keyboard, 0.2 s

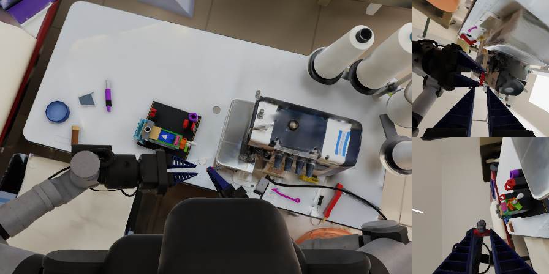R 13 978 86, -57 2 82, -10 99 -10, 27. L -34 963 85, 92 38 3, -14 28 95, 21. Camera 1159, 0 98 18, 100 0 0

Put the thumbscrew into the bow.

R> k2 j1 x27 L> a1 f1 s1 k1 q2 l1
